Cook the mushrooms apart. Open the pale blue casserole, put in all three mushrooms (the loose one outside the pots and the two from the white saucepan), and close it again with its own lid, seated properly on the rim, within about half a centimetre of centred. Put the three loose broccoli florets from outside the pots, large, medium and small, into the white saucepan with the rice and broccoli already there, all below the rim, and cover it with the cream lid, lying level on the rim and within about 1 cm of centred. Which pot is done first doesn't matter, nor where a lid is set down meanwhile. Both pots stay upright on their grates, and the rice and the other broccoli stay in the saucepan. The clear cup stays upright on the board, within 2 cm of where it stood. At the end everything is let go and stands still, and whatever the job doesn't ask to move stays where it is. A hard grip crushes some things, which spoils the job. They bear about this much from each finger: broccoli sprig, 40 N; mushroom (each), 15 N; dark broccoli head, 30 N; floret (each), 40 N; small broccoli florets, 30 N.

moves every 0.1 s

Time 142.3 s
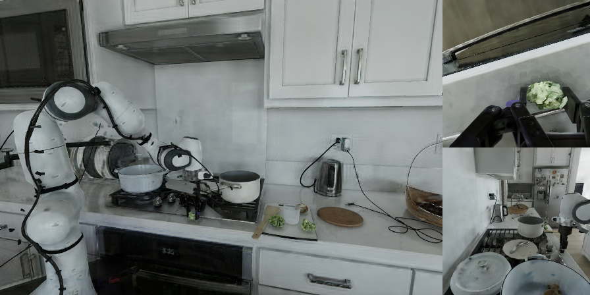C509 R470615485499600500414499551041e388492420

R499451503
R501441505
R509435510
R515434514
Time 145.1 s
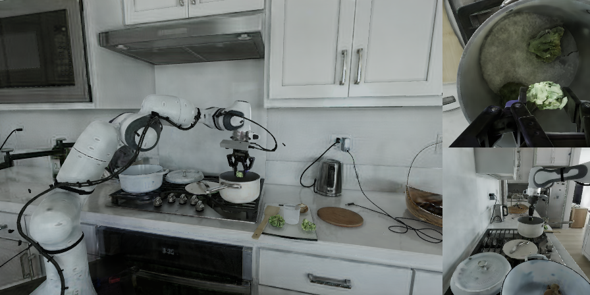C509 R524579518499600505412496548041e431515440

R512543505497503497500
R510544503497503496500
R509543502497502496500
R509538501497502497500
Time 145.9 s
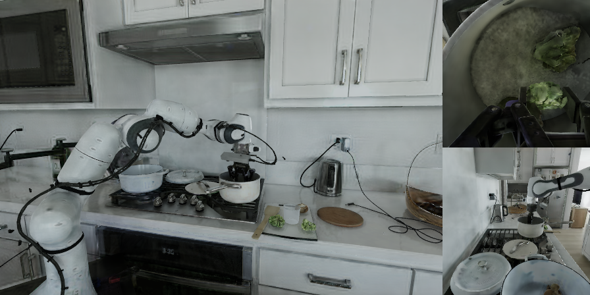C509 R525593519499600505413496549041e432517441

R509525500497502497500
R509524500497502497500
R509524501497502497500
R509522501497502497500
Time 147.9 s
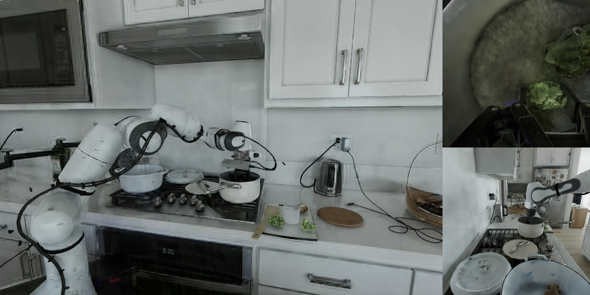C509 R527601520502600503414501550041e433519442

R499498499
hold
R498499499500500501512
R498500499500500501512
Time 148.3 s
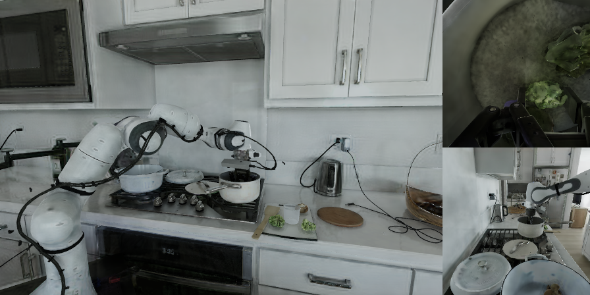C509 R527601520503600503414501550048e433519442

R498500499500500501510
hold
hold
hold
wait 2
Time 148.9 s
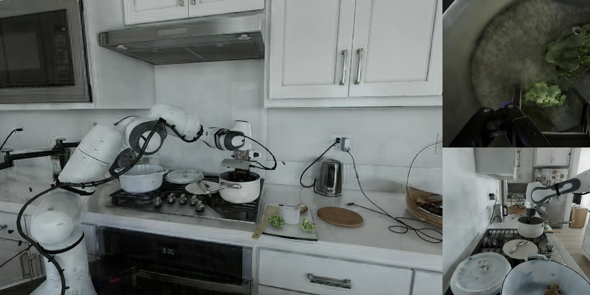C509 R527601520503600503414501550054e433519442

hold
hold
R499481500
R499461501
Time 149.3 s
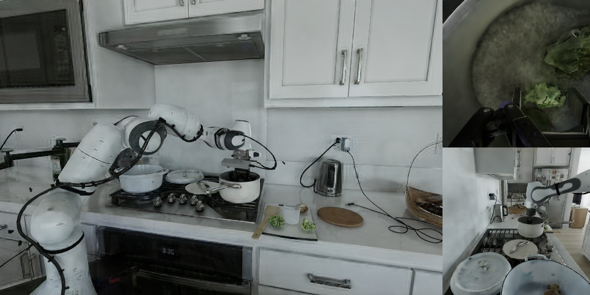C509 R527599519502600502414501551054e433518442

R499444501
R499434503
R498433506
R499436507
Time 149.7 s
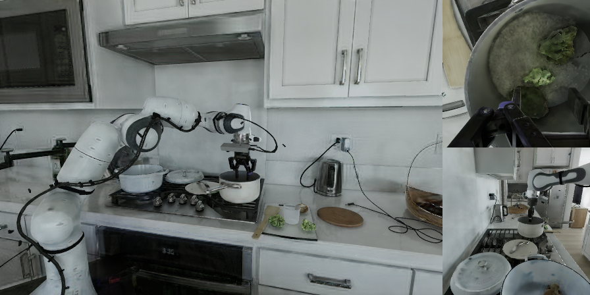C509 R527582517502600502414501551054e431516441

R500459509
R502480510
R503497510
R504506510
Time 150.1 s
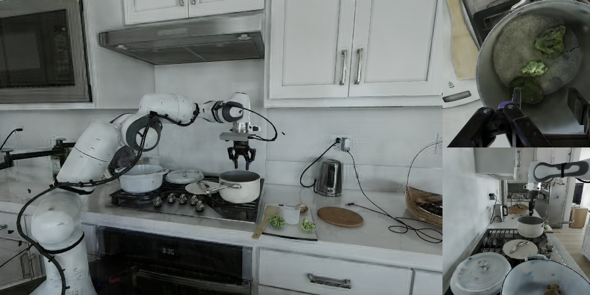C509 R526570517503600502414501552054e431516442

R504507510
R504507510
R504505509
R503503507
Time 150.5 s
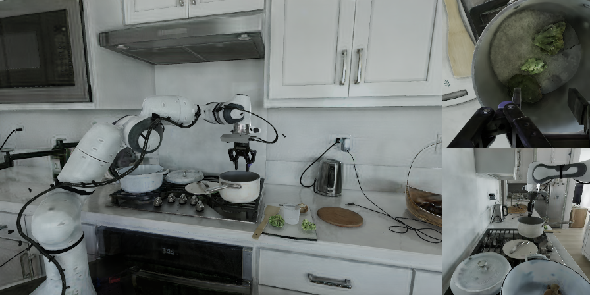C509 R527572519502600503414500551054e432518443

R502500503
R501498501
R500497499
R499498498
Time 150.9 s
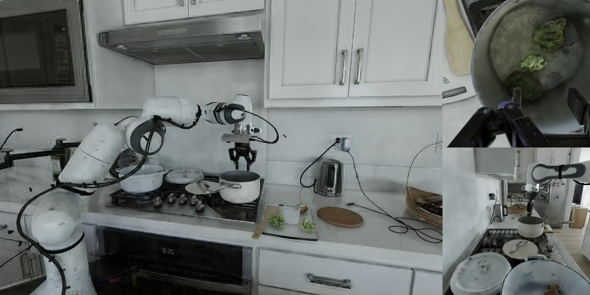C509 R527572520502600503414500550054e433519444

hold
R499501498
R499501498
R499501498
R499501498
R499501498
R499501498
R504501485500507499534
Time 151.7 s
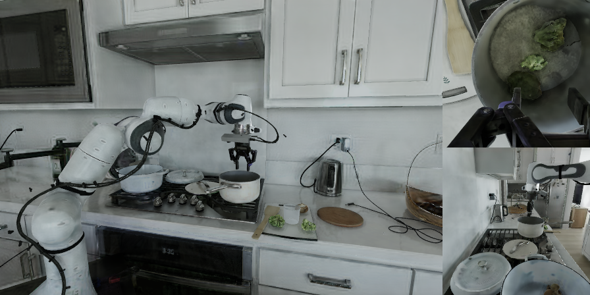C509 R527572520502600503414500550054e433519444

R510501471502514497534
R511499469502515497531
R512498462503519496521
R511497459504521495512
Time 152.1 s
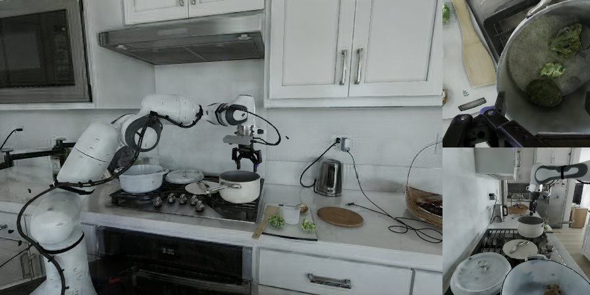C509 R532572511504600504422501562086e431515440

R508497465504519496500
R507499463504520495500
R508500461504522495500
R506500467504519495500
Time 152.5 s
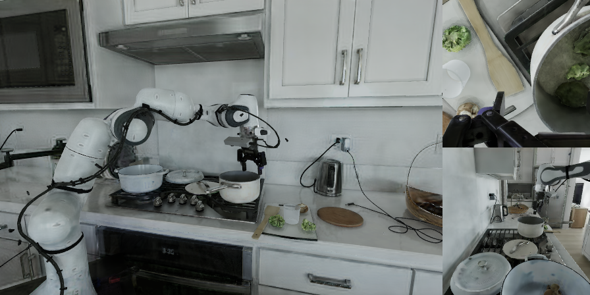C509 R537572499509599505435502576087e427510434

R508503465504520495500
R510506464504522495500
R507506472504519496500
R509512472503515496500
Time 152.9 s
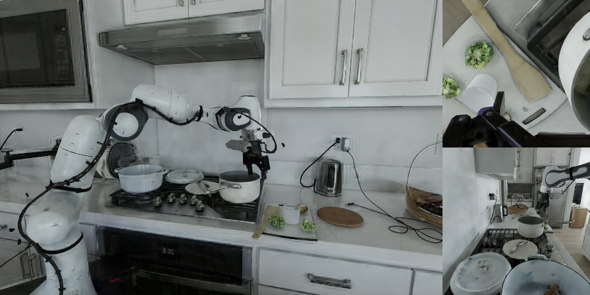C509 R541574489513599505450502587087e425507430

R511516472503513496500
R515520469503512496500
R510515477503508497500
R511518479503507497500
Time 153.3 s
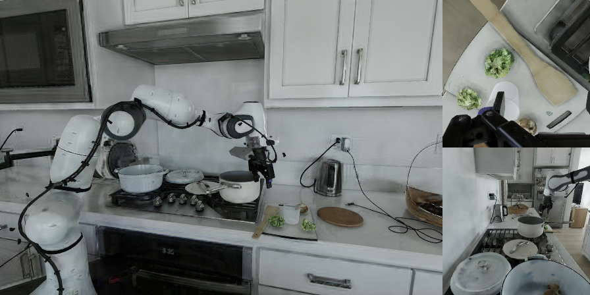C509 R545580479515599505459502591087e425506428

R513521481503507497500
R515526480502507497500
R514523483502506498500
R515523486502505498500
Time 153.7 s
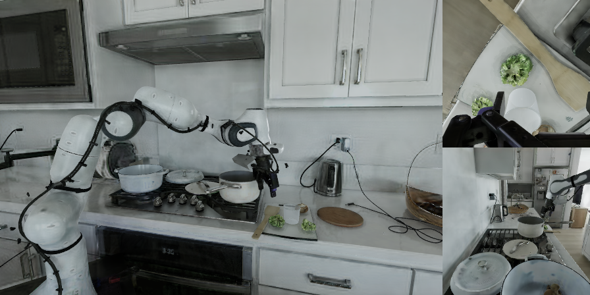C509 R548586473516599505463502593087e426507426

R515521490502505497500
R515519492502504497500
R513517494502504497500
R512514496502504498500
